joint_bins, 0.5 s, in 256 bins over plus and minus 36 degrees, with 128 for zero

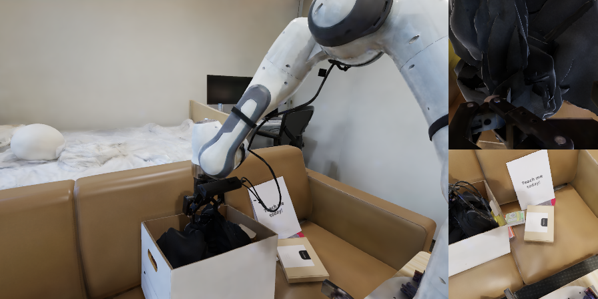R joints -5 37 19 -116 -23 151 29, 580 155 304, 4 0 -100, -5 100 0, 88. Camera -10 466 747, 81 -53 -27, -54 -84 3

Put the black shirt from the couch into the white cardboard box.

119 109 138 123 137 114 121 255
